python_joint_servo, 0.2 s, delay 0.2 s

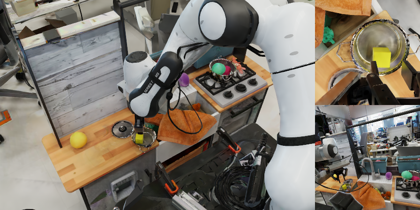R joints -8 47 15 -113 -27 156 -29, 576 90 89, -1 0 -100, -82 57 0, 38. Camera -83 422 992, 59 -36 -72, -52 -85 0
arm.servo_j([-0.141, 0.817, 0.256, -1.966, -0.471, 2.718, -0.499])
arm.gripper.move(0.038)

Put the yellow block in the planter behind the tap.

arm.servo_j([-0.128, 0.929, 0.233, -1.883, -0.509, 2.752, -0.511])
arm.gripper.move(0.039)
